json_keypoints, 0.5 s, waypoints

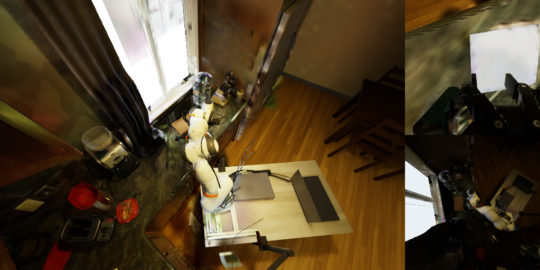R 629 -2 103, -2 0 -100, -49 87 1, 49. Camera -197 116 1267, 54 -5 -84, -9 -100 0
{"arm": {"points": [630.9, -1.9, 223.4, 645.5, -32.2, 103.2, 611.7, 28.2, 103.8]}}

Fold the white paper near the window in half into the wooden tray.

{"arm": {"points": [645.7, -8.0, 164.0, 663.9, -38.1, 44.1, 628.7, 22.3, 44.0]}}
